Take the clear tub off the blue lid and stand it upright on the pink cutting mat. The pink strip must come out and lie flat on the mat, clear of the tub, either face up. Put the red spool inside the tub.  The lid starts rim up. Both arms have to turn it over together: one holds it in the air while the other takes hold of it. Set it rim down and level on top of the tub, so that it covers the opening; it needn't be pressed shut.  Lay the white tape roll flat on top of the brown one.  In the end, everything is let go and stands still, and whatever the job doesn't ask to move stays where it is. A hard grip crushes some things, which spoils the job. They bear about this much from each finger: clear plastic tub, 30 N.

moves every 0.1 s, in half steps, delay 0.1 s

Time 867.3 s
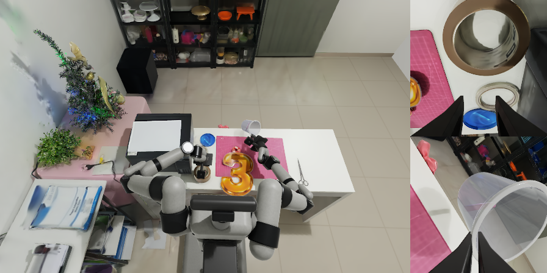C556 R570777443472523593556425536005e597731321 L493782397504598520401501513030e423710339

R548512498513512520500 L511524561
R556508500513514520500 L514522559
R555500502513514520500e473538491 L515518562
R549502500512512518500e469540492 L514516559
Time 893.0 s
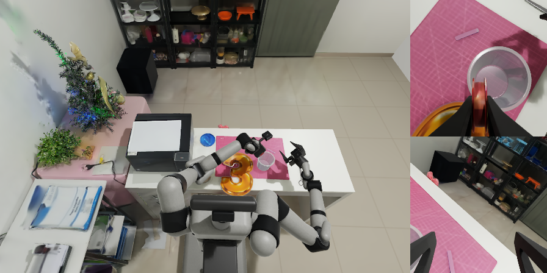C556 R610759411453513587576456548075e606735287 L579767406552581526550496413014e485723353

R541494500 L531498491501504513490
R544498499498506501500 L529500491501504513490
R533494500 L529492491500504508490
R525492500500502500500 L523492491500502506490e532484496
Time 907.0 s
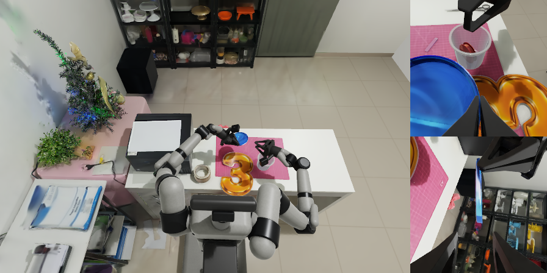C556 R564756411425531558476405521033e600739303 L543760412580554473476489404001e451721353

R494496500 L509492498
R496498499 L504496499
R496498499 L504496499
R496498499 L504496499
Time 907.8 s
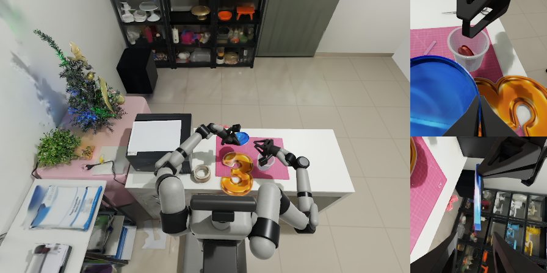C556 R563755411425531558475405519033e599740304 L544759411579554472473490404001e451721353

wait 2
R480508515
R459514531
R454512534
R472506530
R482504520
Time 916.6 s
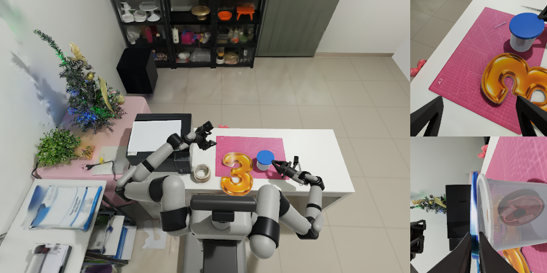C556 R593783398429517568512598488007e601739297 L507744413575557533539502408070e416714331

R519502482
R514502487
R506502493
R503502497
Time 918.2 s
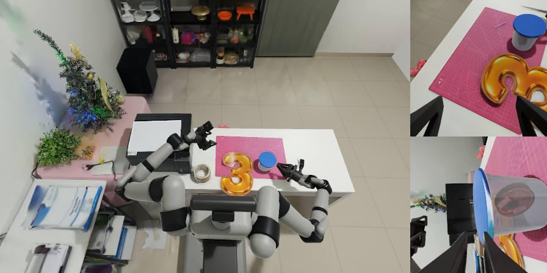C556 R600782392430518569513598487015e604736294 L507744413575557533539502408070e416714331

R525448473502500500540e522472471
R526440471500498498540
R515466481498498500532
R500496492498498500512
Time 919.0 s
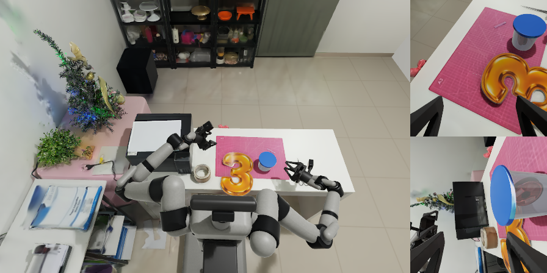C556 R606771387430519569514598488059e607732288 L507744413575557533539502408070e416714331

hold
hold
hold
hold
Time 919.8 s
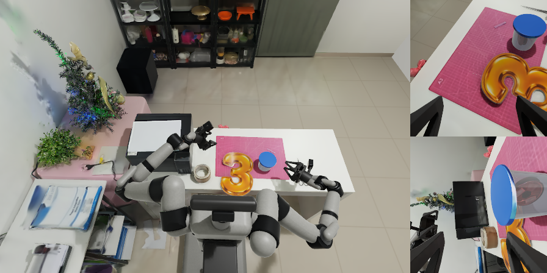C556 R606771387429519568514598488059e607732288 L507744413575557533539502408070e416714331

hold
hold
hold
hold
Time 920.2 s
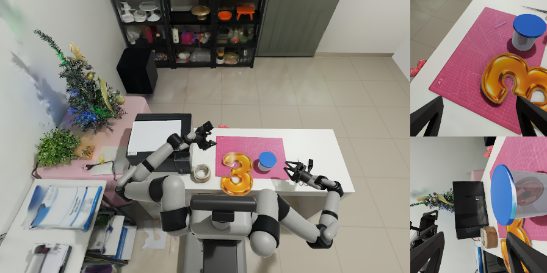C556 R606771387429519568514598488059e607732288 L507744413575557533539502408070e416714331

done
